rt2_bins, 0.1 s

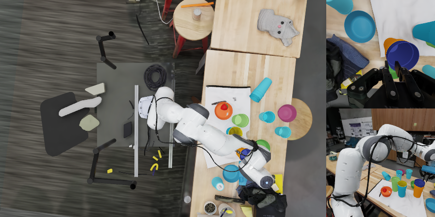R 542 -334 203, 3 10 -99, -1 100 10, 22. Camera 54 -4 2015, -2 0 -100, 100 0 -2

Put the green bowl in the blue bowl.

0 138 142 128 121 128 128 193
